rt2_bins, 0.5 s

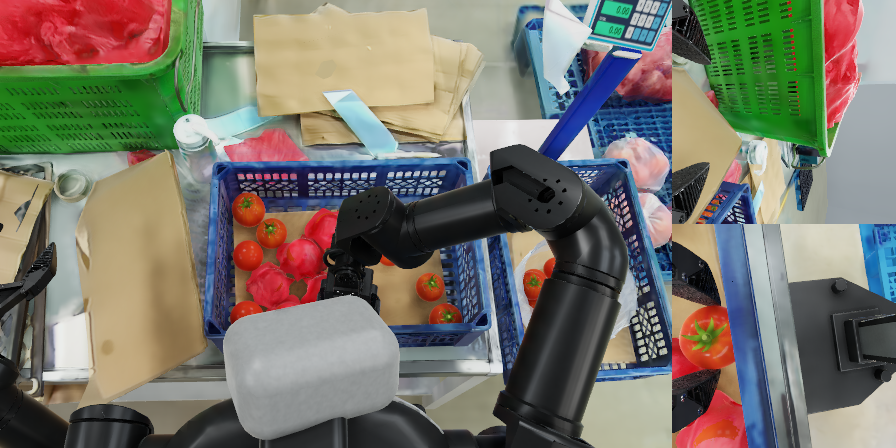R 273 -59 281, -22 1 -98, 14 99 -2, 62. L 377 455 509, 90 -34 -26, -35 -94 1, 92. Camera 12 -26 1397, 38 -1 -92, -2 -100 1

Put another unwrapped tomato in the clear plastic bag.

0 146 95 191 131 124 133 94 128 128 128 128 128 128 0
